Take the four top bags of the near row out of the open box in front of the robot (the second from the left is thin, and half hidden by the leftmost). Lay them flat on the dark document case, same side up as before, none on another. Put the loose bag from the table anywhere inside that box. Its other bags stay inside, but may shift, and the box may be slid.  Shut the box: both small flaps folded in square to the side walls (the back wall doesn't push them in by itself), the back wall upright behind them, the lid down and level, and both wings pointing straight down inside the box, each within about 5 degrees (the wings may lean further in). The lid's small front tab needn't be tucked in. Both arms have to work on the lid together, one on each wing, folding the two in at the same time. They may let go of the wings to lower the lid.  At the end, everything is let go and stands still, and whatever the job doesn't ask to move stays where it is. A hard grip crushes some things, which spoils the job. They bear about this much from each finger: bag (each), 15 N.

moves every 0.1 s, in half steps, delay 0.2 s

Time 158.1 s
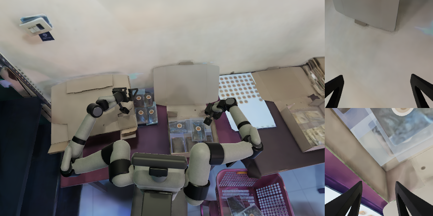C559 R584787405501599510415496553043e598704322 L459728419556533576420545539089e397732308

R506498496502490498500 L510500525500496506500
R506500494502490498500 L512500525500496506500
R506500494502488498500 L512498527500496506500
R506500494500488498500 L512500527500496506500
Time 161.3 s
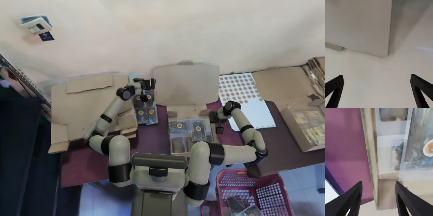C559 R588787396498599517400497501043e602705317 L481750452537551578408530525089e418731341

R506500494502490498500 L517514515500500502500
R506500498 L513514515500498502500
R506500500 L515518515
R504498502 L515520519500498502500
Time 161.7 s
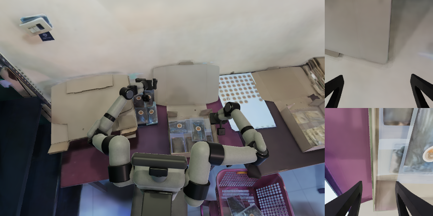C559 R588787394497598517400498494043e602705316 L483754455535552578407528524089e422732344

R504498502 L517516517
R504498502 L517514515500500502500
R504498502 L513512515
L513510513
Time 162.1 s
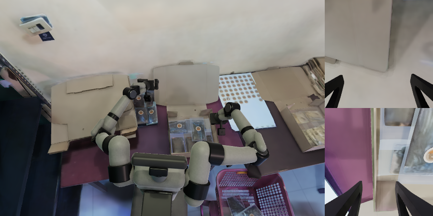C559 R588787394497598517400498494043e602705315 L486759458533554578406526522089e426733346

L513510511500500502500
L513508509
L511504509
L509506509
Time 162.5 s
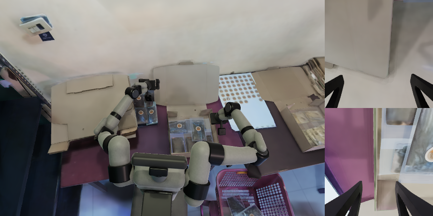C559 R589787395497598518400499494043e602705315 L487762460532555577406525521089e429733348

L509508507500500500500
L510506505
L509502507500500502500
L507504508
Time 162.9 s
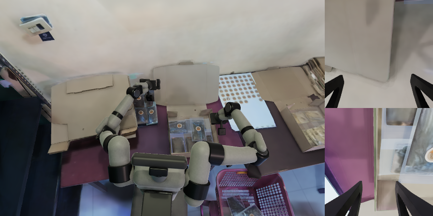C559 R589787395497598517400499494043e602705315 L488764461532555577405525521089e431733349

L508504505
L508506505
L509504507
L509504507e503484508
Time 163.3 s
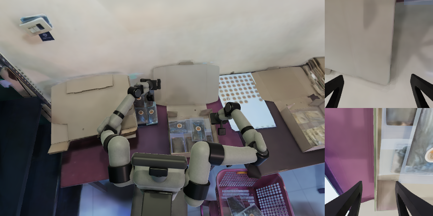C559 R589787395497598517400499494043e602705315 L489765463531556577405524521089e432733350

L510504505500500502500e503482510
L506500506
L501500508
L505504508
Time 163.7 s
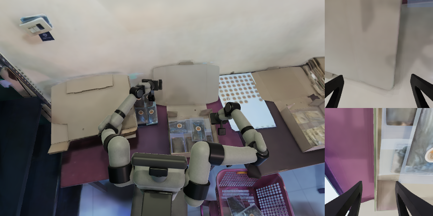C559 R589787395497598517400499494043e602705315 L491767463531556577405523521089e433731351

L504500506
L502496504
L502494502
L502496502
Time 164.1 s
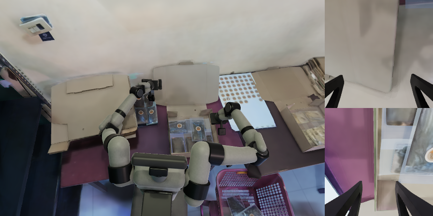C559 R589787395497598517400499494043e602705315 L490768464530557577405523520089e434731352

L502496502
L502496502
L502496502
hold
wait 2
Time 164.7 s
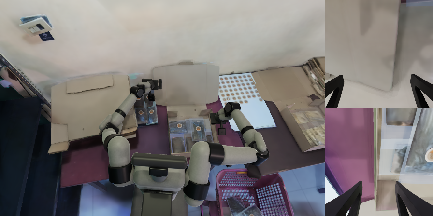C559 R589787395497598517400499494043e602705315 L491767464530556577405523521089e435731352

hold
R500510498 L503508508
R500518498 L505514514
R500522498 L507514516
R498518502 L509508513
R498516502 L509506513e515478513
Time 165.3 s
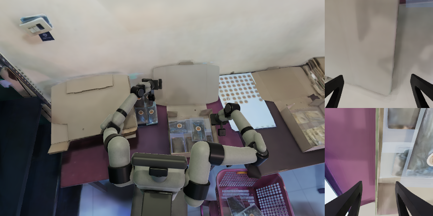C559 R589789394498599517400499494043e602705315 L491769466530556577405523520089e437730353

R500516502 L509506511e513474513
R500518500 L507504512
R500518500 L509502509
R500516500 L509506507
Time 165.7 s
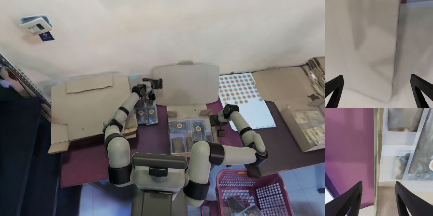C559 R589792394498599517400499493043e602707315 L491771469529556577405522520089e440727355

R500514500 L505506508
R498514502 L503504508e513478511
R500510502 L502498506e507474510
R500510500 L502498506
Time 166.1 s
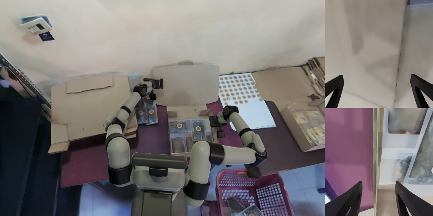C559 R589794393498599517400499493043e602708315 L493773470530556577405523520089e443726357

R500510502 L501500508
R500512500 L502506506
R498512500 L504506506
R500510500 L505502508
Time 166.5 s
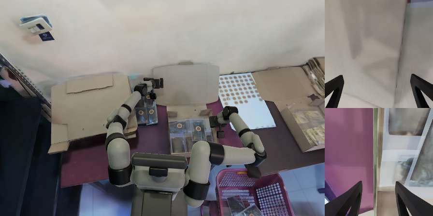C559 R589796393498599517400499493043e602709315 L493774472530556577405523521089e445723358

R500510502 L505502510e521476511
R500512500 L505502510e523472510
R498512500 L507500508
R498512500 L511498507
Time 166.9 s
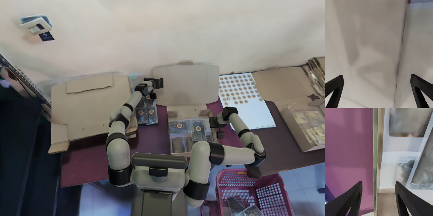C559 R589797393498599517400499493043e602710316 L493775473529556577405522520089e449721359

R500508502 L506500504
R500506502
R500504502500502500460
R500504502500502500460
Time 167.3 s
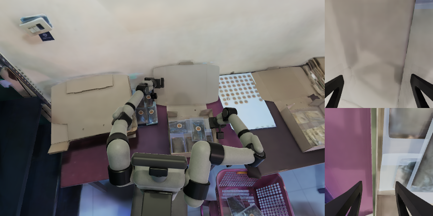C559 R589799393498599517400499493043e602711316 L494776474530556577405523521089e452719360

R500502500500502500472
R500502500500500500492
hold
hold
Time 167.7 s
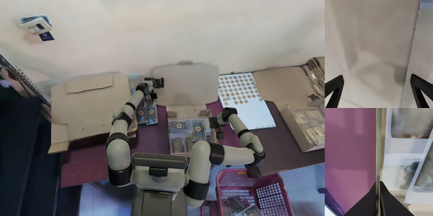C559 R589799393498599517400499494003e602711316 L494776474530556577405523521089e452719360

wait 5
L508488493498502498500
L519478485496506494500
L509480483496510494484
L493486486496508496484
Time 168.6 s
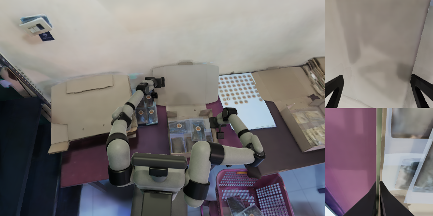C559 R589799393498599517400499494003e602711316 L496773474532555577406525522089e451719360

L495488486496510494478
L503484488496512494487
L509484489495512492478
L515482491495512490485
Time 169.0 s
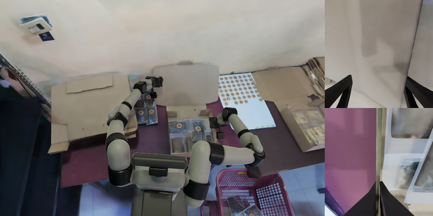C559 R590799393498599517400499494003e602711316 L495770471538556574408528526063e447718360

L517486491495512490478
L516490493495510492486
L522490494496512494478
L524490496496512494486e537478511
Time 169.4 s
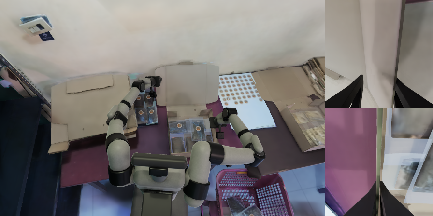C559 R590799393498598517400499494003e602711316 L497767470546555569412534532033e447716360

L518492497498508496478
L514494499500504498486
L504500500
hold
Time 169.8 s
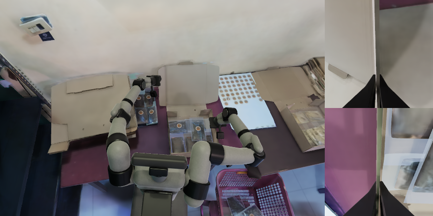C559 R590799393498598517400499494003e602711316 L500766469553555565415538537003e451713362

hold
hold
L499478482504504502498
L500454464512508501498
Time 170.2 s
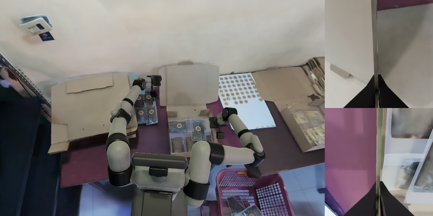C559 R590799394498598517400499494003e602711316 L501766469553555565415538537003e450713361

L493440450516512501498
L488442449514512501497
L490442437516514501497
L493438426520518501497e413488454
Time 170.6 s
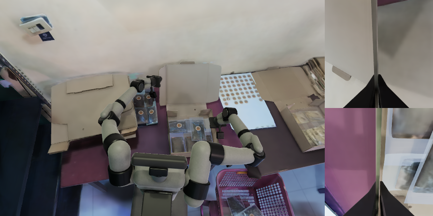C559 R589799394498598517400499494003e602711316 L501758462555551566417533545003e436712357

L495446426518516501497e425490455
L493460432516514503497
L492474440512512503498
L494478436512518503498
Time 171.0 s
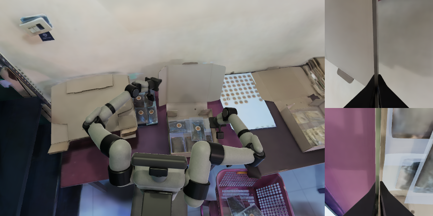C559 R589799394498598517400499494003e601711316 L501746448562542566422525557003e421709349

L495476430514524503498
L494484446508520501498
L496488444508520503498e470498472
R504500498 L495488432514524505497e465496464
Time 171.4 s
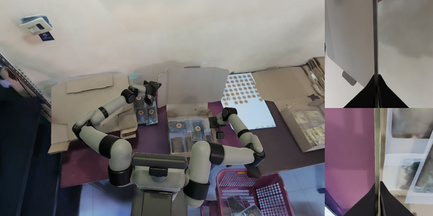C559 R589799394498598517400499494003e601711316 L500741437569537562429517568003e413705342

L498492442510520501498
L495500450504512502498
L498496446506512504498
L500498444506514506498
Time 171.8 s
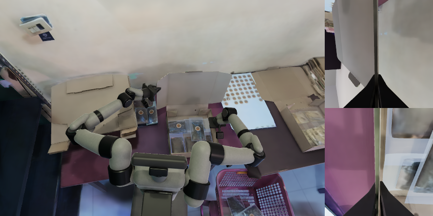C559 R589799394497598517400499494003e601711316 L500738426575534557437509577003e408703337

L499504450504512506498
L499506456502510504498
L500506470500508502498
L502506476500508502498
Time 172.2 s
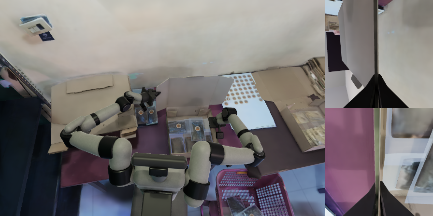C559 R589799394497598517400498493003e601711316 L499737418577533554442503581003e404700333

L502506474500506502498
L502506472500506500498
L502506474500506500498
L502508476500506502498
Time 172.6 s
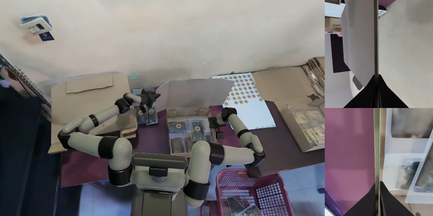C559 R588799394497598517400498493003e601711316 L499737414578534553444500583003e403699331

L502506474500506502498
L502506476498506500498
L503506482
L503508486
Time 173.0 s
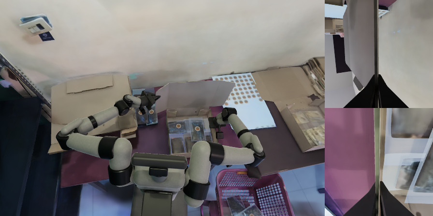C559 R588799394497598517400498493003e601711316 L499737412579533552446498584003e402698329

L503506488
L503508488
L503508488
L503506488
L503506490
L503506492
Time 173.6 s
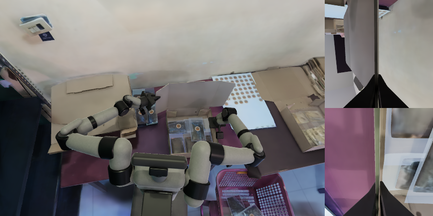C559 R588799394497598517400498493003e601711316 L499737411579533551446498584003e402698329

L502504494
L502504496
L502502496
hold
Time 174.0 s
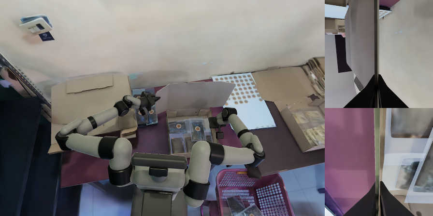C559 R589799393497598517400499494003e602711316 L499737410580533550447498585003e402697329

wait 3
R500500502500500500528
R500500502500500500528
R500500500500500500521
R498498500500500500505 L498496506
L496496506
